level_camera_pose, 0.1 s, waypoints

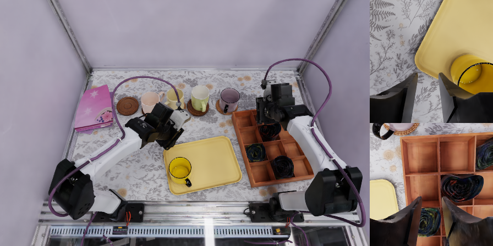R 303 809 514, -7 78 63, 99 0 11, 32. L -64 841 428, 42 83 37, 65 0 -76, 32. Camera 976, -1 86 52, 100 1 0
R576702379493578563599500511032 L484710357542583537565500424032

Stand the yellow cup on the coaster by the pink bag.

R576702379493578562599500511032 L486710351544583534560500420032
